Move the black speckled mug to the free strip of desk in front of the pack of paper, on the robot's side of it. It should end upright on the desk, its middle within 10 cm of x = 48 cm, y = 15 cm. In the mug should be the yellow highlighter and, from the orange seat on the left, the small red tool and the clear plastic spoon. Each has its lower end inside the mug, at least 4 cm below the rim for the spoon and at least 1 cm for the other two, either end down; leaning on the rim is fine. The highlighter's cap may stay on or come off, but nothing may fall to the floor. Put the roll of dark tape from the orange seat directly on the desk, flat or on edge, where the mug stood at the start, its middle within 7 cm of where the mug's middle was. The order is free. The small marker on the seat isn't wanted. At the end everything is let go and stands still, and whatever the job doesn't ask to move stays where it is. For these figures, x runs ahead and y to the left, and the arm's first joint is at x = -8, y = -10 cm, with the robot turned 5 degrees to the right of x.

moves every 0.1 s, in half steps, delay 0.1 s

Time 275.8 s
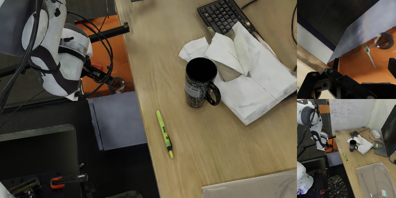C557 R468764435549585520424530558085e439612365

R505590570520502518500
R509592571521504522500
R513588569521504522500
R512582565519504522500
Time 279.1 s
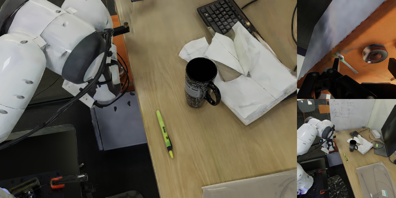C557 R469792458531586541420499561085e458643376

R495532585525474489500
R492532584526482485500
R492528582526486483500
R499530569520492485500
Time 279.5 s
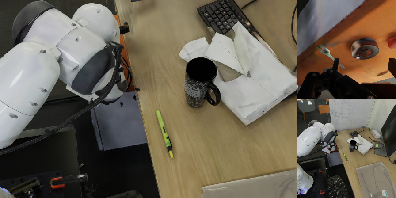C557 R468796469530579553414498551085e462651376

R505532556515494490500
R514534545511496493500
R517534538507498495500
R514526531505498495500
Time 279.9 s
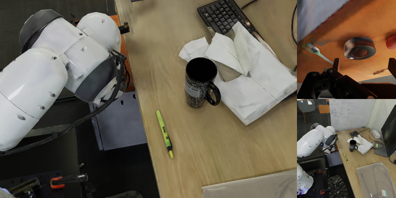C557 R469800474531576557414498550085e462659377

R510524529505496495500e504542501
R505520528503494496500e502538502
R503520526503494496500
R504516520503494496500
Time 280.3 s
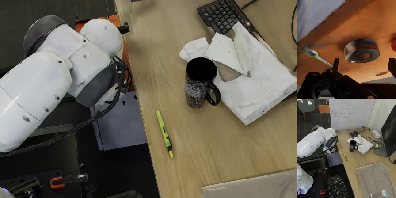C557 R470803477532576557414497551085e463664378

R504518518501494496500
R504516518501494496500
R504518518501494496500
R502514516501494496500
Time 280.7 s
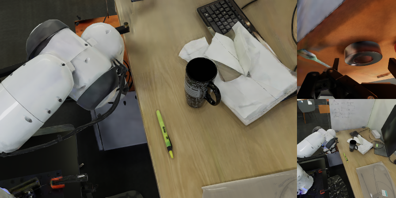C557 R471806478532575558415497552085e463667378

R500510512501492496500
R497506510501492496500
R495502511501492496500
R495500509501492496500
